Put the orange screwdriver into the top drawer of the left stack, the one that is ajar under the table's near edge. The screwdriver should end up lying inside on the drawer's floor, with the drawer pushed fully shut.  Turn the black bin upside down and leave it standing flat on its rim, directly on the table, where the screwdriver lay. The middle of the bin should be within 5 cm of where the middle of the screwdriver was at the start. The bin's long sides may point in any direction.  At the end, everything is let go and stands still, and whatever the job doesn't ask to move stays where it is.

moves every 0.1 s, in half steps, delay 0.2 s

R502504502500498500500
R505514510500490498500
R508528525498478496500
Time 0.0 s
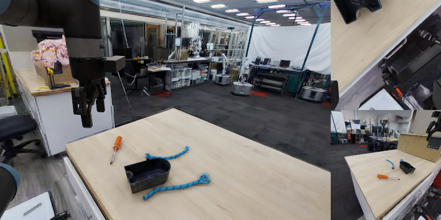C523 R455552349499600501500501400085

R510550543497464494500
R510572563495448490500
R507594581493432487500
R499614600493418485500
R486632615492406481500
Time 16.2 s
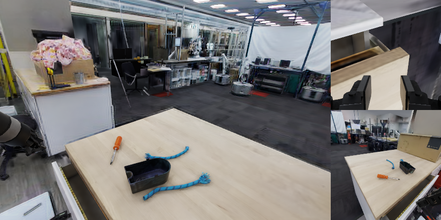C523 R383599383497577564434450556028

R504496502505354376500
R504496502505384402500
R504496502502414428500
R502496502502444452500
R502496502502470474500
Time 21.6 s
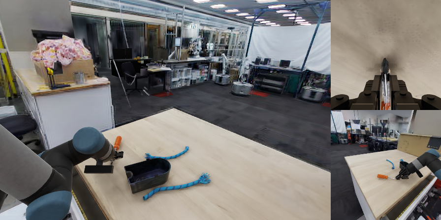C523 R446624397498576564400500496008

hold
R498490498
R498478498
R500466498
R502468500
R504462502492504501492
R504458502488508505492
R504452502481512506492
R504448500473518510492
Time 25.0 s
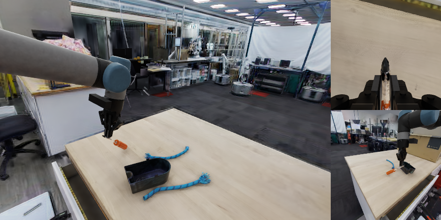C523 R445591394477596485419490558008

R502456502469520511492
R500454502467520511492
R500452502463522513492
R500458502467520511492
R500466502475514508492
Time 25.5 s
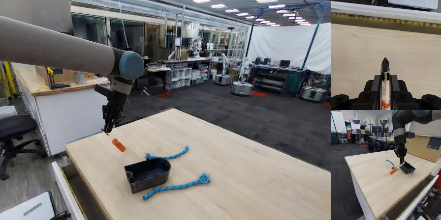C523 R445585394468591472426495567008

R502476502486508505492
R502484502492504501492
R502490502
R502492502
R502494502
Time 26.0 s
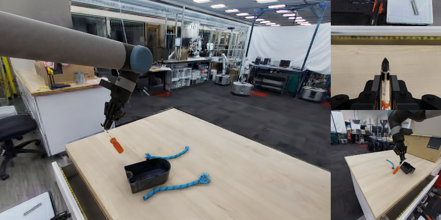C523 R445582394463586464431500572008

R502494502
R502496502
hold
hold
hold
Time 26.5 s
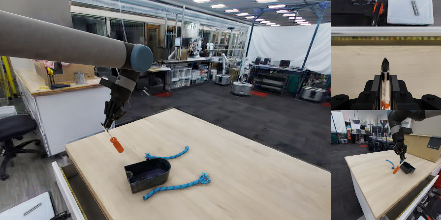C523 R445581394463586464431500572008

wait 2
R470500495
R397498483
R301500458
R212508422
R249508427
R226522397
R303520416
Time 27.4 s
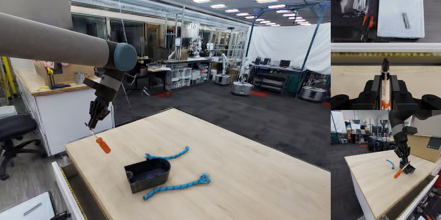C523 R426581391464586464431501572008

R302528402
R335528409
R380522429
R422516451
R456510472
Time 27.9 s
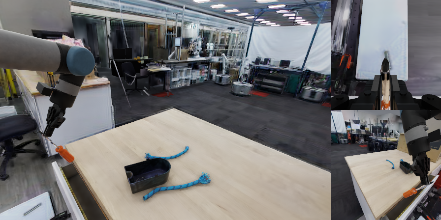C523 R392584376464586464430501572008

R477506484
R489502491
R494502495
hold
hold
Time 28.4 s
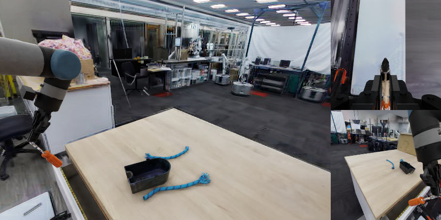C523 R387585373463586464431501572008

hold
R504498502
R504498502
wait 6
R504512502
R505524507
R509534509
R507530507
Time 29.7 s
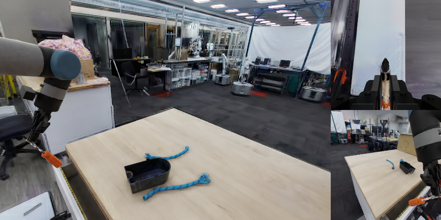C523 R387586373463586464431500572008

R507536507
R509538507
R509544509
R507536507
R507538507
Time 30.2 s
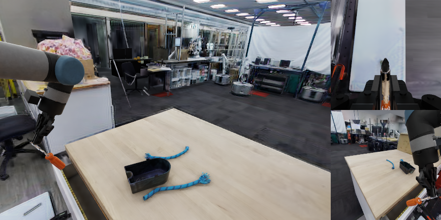C523 R388590374463586464431500572008

R509540507
R509544507
R508536505
R507538507
R507540507
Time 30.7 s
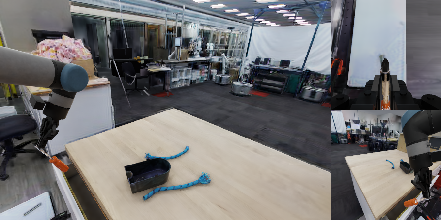C523 R390595376464586464431500572008

R509544509
R511548509502500498492
R511550509
R511550509
R508540505
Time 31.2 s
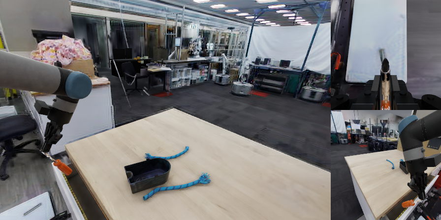C523 R392601378464586465431500572008

R508540505502500498492
R507540507504500496492
R509544507
R508536505
R508538505502500496492
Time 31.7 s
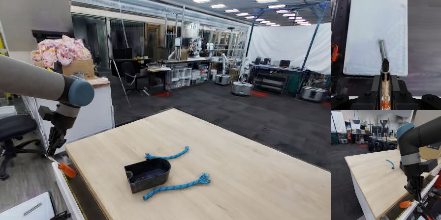C523 R393607379465587466431500572008

R507540507
R507544507502500496492
R506536505
R506538505502500496492
R508540505504500496492
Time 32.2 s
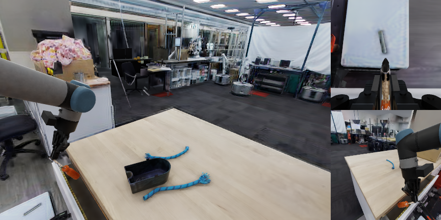C523 R395612381467589468431500572008

R509544507
R509548507504500496492
R509550509
R509550509504500496492
R508540505
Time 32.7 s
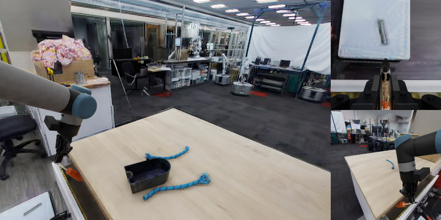C523 R397618383468590470431500572008

R504538502507500493492
R500538498509500489492
R498538496513500485492
R496540496514500483492
R494540495513500485492
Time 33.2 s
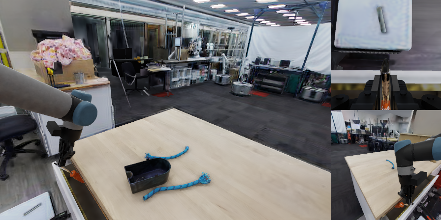C523 R398624384472592473431500572008

R494540495511500487492
R494540495513500487492
R496540496513500485492
R498540498518500483492
R502540500520500480492
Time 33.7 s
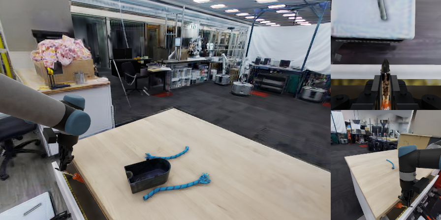C523 R398629384478595479431500572008

R506536505522500478492
R509534509524500476492
R511532511524500476492
R513530513524500476492
R515532515522500476492
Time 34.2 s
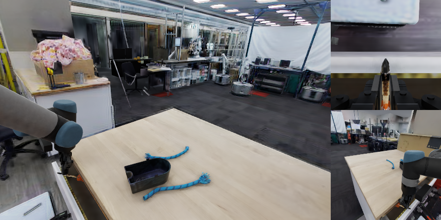C523 R399635385490599490431500572008

R515532513522500476492
R515532513522500476492
R515532513522500476492
R513532511522500476492
R511532511522500476492
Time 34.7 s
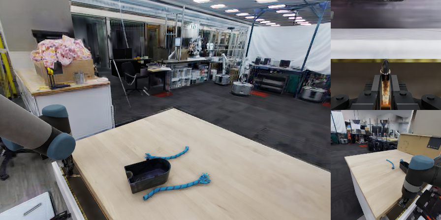C523 R402640388502600502431500572008

R509532509524500476492
R507532509524500476492
R507530507524500476492
R507528507522500478492
R506524505518500481492
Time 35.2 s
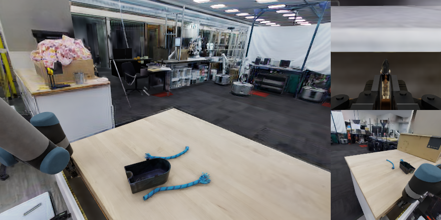C523 R405644390515598515431500572008

R504522502513500485492
R502520500511500489492
R502520500509500491492
R500518500507500493492
R500518498507500495492
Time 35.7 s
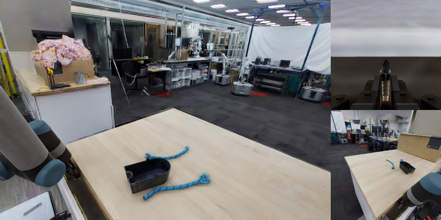C523 R406647392524594523431500572008

R498516498505500494492
R498516498
R498514498
R498514496
R498512496
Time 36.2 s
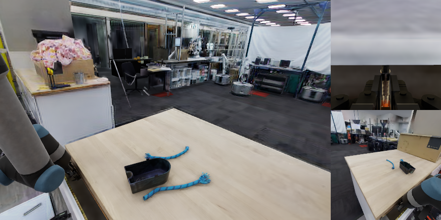C523 R407650392526593525431500572008

R496510496
R496510496
R496510496
R498510496
R498510498
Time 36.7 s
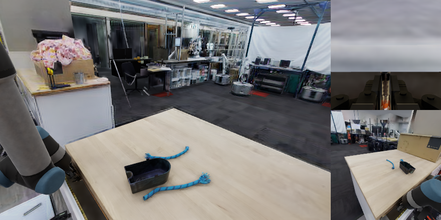C523 R407651392527593525431500572008

R498508498
R498508498
R498508498
R498508498
R500508500
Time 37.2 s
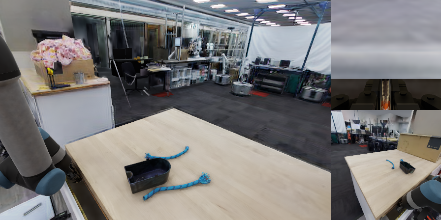C523 R407652392527593525431500572008

R500508500
R500506500
hold
hold
hold
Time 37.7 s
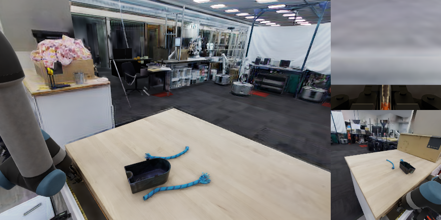C523 R407654392527593525431500572008

R498500498502498500526
R498500498502498500526
R498500498502500500526
R498500498500500500526
R498500498500500500519
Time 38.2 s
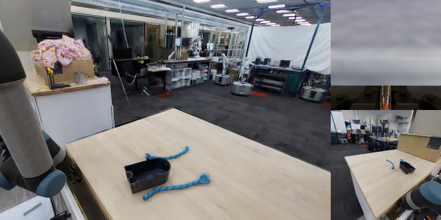C523 R407654393527593526431500572016

hold
hold
hold
hold
hold
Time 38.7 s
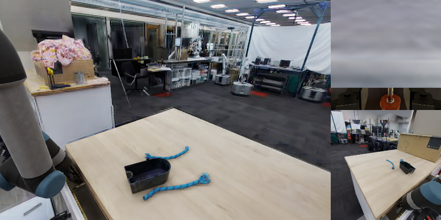C523 R407654392527593526431500572034

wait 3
R498488498498500500500
R496476496498500502500
R493466493496500504500
R491460491495500506500
R489456489495500506500
R489456489495500506500
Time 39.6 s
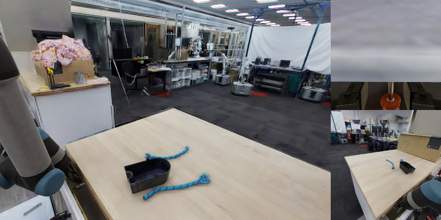C523 R406651391526593525431500572034

R487456489495500506500
R485456487493500505500
R485458487493500507500
R483458486493500507500
R481458486495500508500
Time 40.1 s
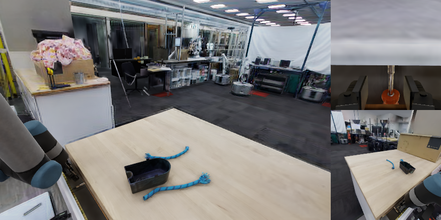C523 R404645389523595522431500572034

R481458486495500508500
R481458486495500508500
R481458486495500508500
R481458486495500506500
R485468491496500504500
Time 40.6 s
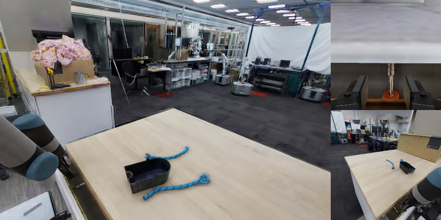C523 R401639386519596518431500572034

R490476495
R494486499
R498492502
R500494504
R502496504
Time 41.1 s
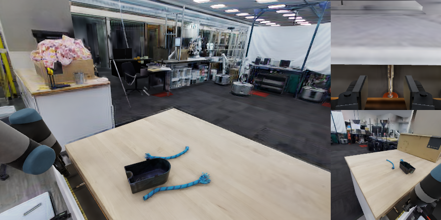C523 R399636385518597516431501572034

R502496504
R502498502
hold
hold
hold
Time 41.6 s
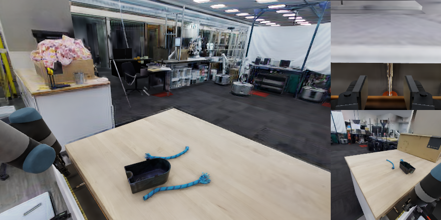C523 R399635385518597517430500572034

R493500493502500498500
R483500484504500496500
R482502480507500495500
R474502474507500493500
R471504469509500493500
R472504471507500493500
R471504469507500493500
R469504467507500493500
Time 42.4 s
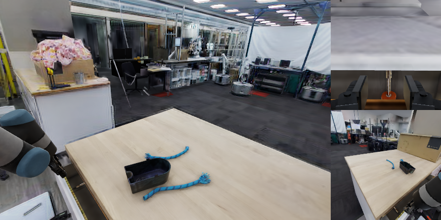C523 R396635383521596521430500572034

R473504469507500493500
R473510467507500493500
R471516467509500491500
R476516472507500493500
R480526476507500493500
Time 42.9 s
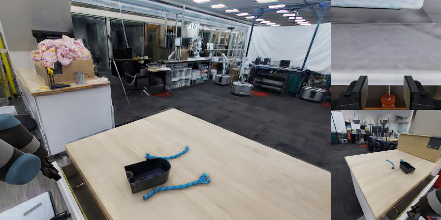C523 R393635379524594524430500572034

R486534481507500493500
R491534485505500494500
R497540492505500494500
R502542496503500494500
R504538498
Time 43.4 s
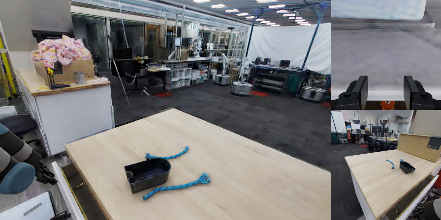C523 R390638377528592528430499572034

R511530507
R519524512
R519518514500500498500
R524512518
R528508525
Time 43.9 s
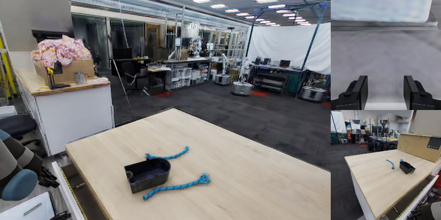C523 R392643378530591529430500572034

R526504522
R528504525
R528502525
R528502525
R528502525
